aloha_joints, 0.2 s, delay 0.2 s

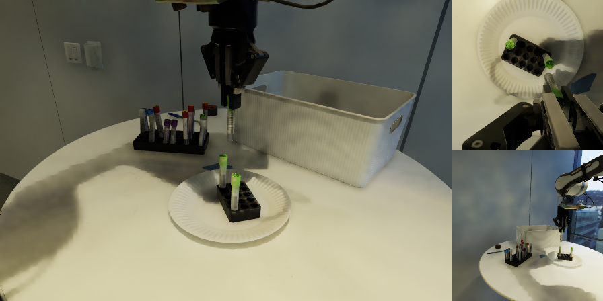R joints -2 -22 -17 -126 -8 105 9, 412 -171 197, -1 -2 -100, 42 91 -2, 15. Camera -57 -355 346, 83 34 -44, 39 -92 3
[-0.036, -0.391, -0.290, -2.199, -0.145, 1.838, 0.161, 0.17]

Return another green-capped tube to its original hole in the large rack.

[0.059, -0.293, -0.250, -2.072, -0.088, 1.785, 0.018, 0.00]
